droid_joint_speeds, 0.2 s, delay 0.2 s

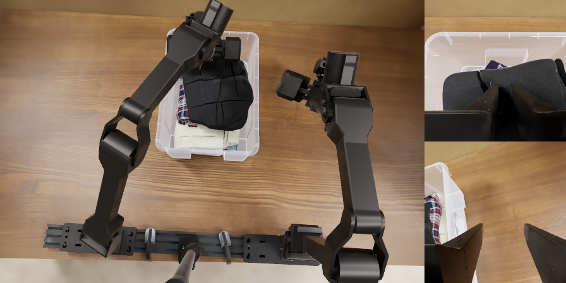R joints -1 79 72 -45 0 17, 368 -254 235, 61 -1 -79, -24 -95 -18, 43. L joints -29 129 126 -54 -15 -25, 509 14 186, 57 -2 -82, -1 -100 2, 10. Camera -13 -19 930, 32 0 -95, 5 -100 1

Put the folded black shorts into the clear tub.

[0.00, 0.00, 0.00, 0.00, 0.00, 0.00, 0.51, 0.00, -0.01, -0.04, 0.04, 0.00, 0.00, 1.00]
